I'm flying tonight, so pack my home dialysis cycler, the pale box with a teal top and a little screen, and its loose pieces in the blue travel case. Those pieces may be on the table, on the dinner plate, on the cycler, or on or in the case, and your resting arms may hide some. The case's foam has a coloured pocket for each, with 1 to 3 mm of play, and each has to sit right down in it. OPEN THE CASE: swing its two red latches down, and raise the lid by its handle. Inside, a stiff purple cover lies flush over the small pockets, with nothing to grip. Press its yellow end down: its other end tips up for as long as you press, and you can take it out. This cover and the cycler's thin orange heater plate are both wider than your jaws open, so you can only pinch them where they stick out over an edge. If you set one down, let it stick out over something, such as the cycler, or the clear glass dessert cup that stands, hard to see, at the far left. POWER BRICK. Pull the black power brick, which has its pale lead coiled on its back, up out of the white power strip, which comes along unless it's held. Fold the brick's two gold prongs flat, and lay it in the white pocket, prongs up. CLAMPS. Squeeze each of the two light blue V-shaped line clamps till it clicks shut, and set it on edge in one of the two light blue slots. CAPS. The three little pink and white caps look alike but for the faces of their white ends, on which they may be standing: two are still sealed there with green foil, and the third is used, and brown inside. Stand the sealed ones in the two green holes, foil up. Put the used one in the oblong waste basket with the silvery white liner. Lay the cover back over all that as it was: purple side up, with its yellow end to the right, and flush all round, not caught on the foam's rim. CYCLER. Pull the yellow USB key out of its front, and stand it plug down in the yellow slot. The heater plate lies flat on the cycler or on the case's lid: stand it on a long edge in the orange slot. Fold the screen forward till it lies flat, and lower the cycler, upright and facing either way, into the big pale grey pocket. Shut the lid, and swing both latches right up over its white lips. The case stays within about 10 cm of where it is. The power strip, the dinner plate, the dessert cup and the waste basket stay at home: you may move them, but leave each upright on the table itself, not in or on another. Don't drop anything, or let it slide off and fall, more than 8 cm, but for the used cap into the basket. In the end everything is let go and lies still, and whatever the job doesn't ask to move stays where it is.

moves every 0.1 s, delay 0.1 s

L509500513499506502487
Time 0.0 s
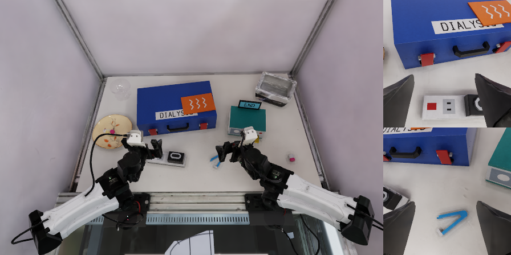C560 R531702350459526587591524535085 L450698354517517597598488485085

L517500525499512504487
L519498527499514503490
L528489531502519501485
L538476533505524498486
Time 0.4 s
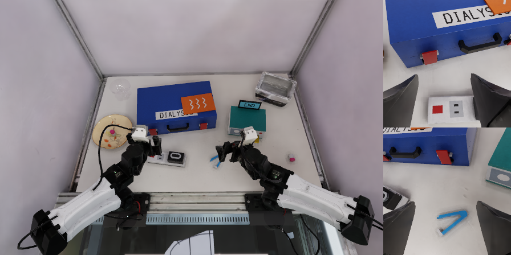C560 R531702350459526587591524535085 L450705359519527594598495482070

L536468531508522496490
L537464536509522496486
L539460537510524496486
L534458535511521496490
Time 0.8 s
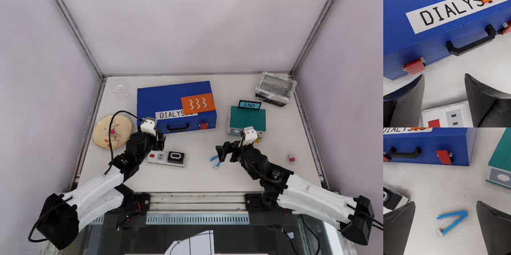C560 R531702350459526587591524535085 L458709367534536587594496465050

L535458538511522496485
L535465538510523498486
L530464534510520498490
L531464537510521498486
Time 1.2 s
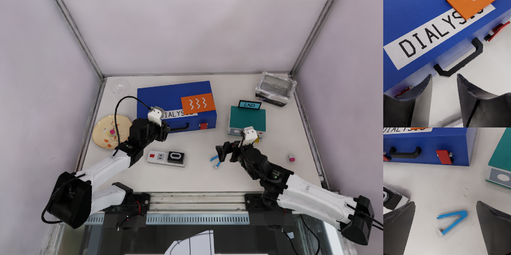C560 R531702350459526587591524535085 L464708375547538579587495450032

L532466537509522499486
L528468535509519499490
L528472536508520500488
L528476534506522501489
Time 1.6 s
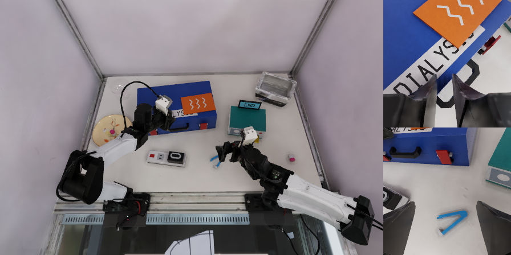C560 R531702350459526587591524535085 L473705387561538569575497435016

L524478530505519501494
L525481532504520502496
L525484529502521503500
L522484527502519503500
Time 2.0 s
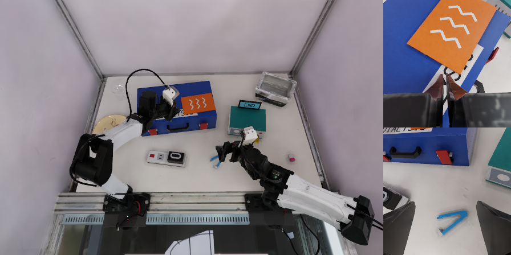C560 R531702350459526587591524535085 L481704397572540558563499422000

L522486528502520503500
L522489527500521504500
L519488524501518503500
L519490525500519503500
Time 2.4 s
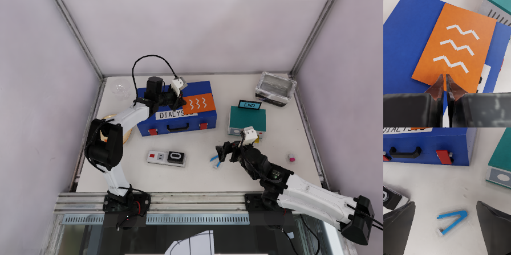C560 R531702350459526587591524535085 L487703406578543546551500414000

L516492519499519503500
L518490522499518503500
L511491512499514502500
L508493505498512501500
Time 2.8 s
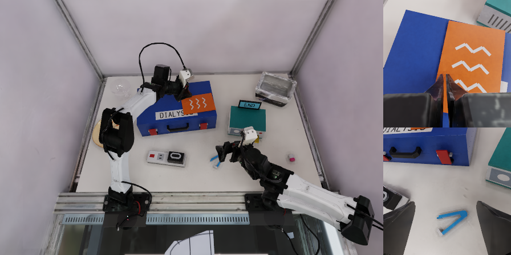C560 R531702350459526587591524535085 L495702417582547532535502406000

L507492502498512501500
L510489507499511500500
L509490507499510500500
L507492503499509499500
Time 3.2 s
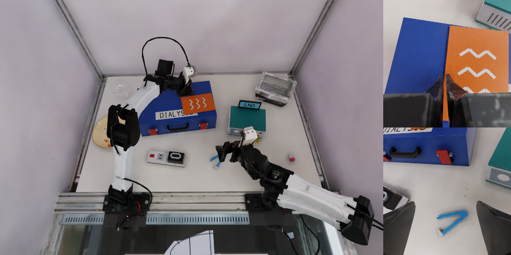C560 R531702350459526587591524535085 L497702420583549525528502404000

L507492500498509499500
L507490500499508499500
L508489501499508499500
L507489500499507499500
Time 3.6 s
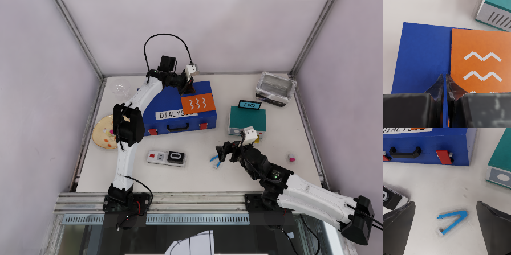C560 R531702350459526587591524535085 L499703423584552519522501402000

L506490497499506498500
L504491494499505498500
L503491493499504497500
L504489495500504497500
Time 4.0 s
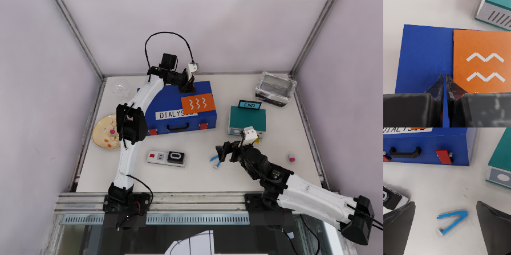C560 R531702350459526587591524535085 L499703424583553516519500402000

L504488496501504496500
L504487497501504496500
L503489498501503496500
L503491499501502497500
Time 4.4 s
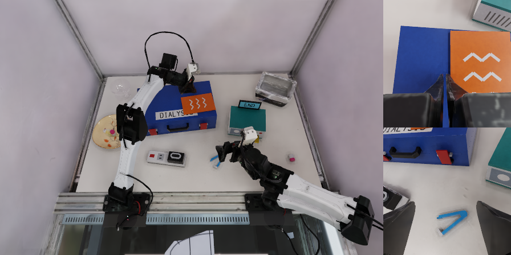C560 R531702350459526587591524535085 L500702423584552514517500401000

L502496499
L500498500
hold
hold
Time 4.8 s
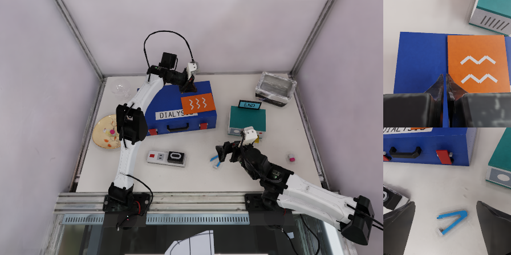C560 R531702350459526587591524535085 L501701423586550513515499401000

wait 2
L500506501
L501511502501500501500
L501512502
L501515502
L501518501
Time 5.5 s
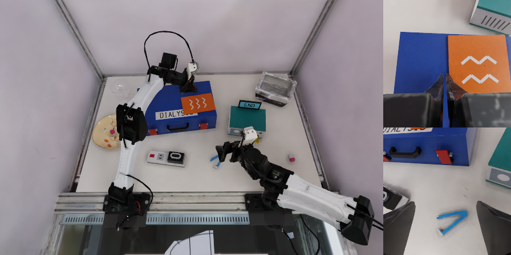C560 R531702350459526587591524535085 L501701423586550513515500401000

L501519501
L501517501
L501514502
L501512502
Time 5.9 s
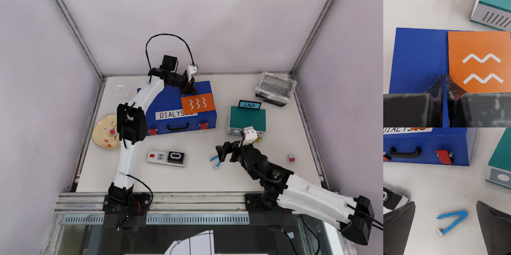C560 R531702350459526587591524535085 L501705423586550513515499401000

L500513501
L500511501
L500511501
L500509500
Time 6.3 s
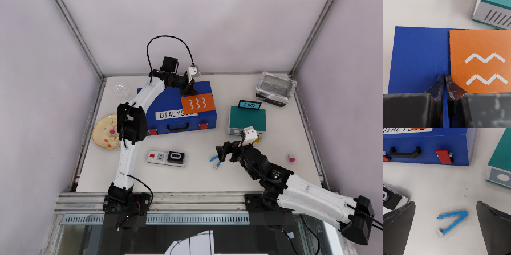C560 R531702350459526587591524535085 L501707424586550513515500401000

L499510499
L498510498
L498510498
L498510498
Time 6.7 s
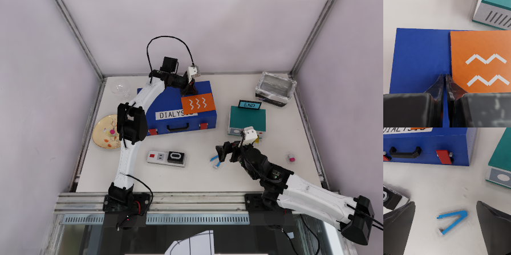C560 R531702350459526587591524535085 L501707424586549513514501401000

L497510498499499503500
L497509498498499503500
L496509499498499503500
L496509499498498503500
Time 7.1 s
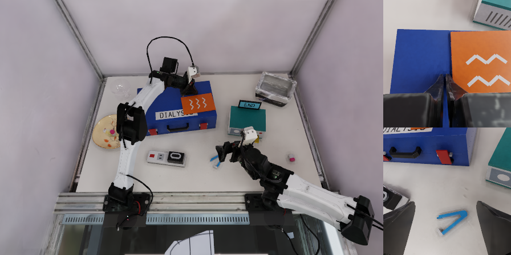C560 R531702350459526587591524535085 L502707424587548513514502401000

L497509499498499503500
L497509498498499503500
L497508498497499502500
L497508498497499502500
L497508498497499502500
L498508498497499502500
L498508498497499502500
L498507498497499502500
L498507498497499502500
L498507499498499502500
L498507499
L498507499
L498507499
L498506499
L498507499
L498507499
L497507499
L497504498498499502500
L497502497498499502500
L497500494498498502500
L497499492498498502500
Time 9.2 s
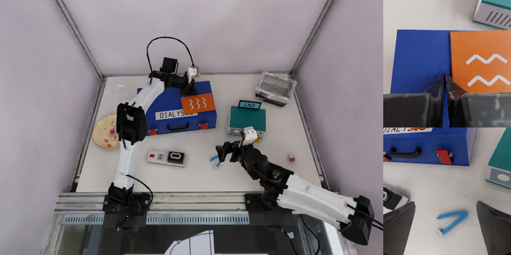C560 R531702350459526587591524535085 L502707424587548514514503401000

L498499487498499501500
L500499484497499500500
L502499481497500500500
L504499480496500499500
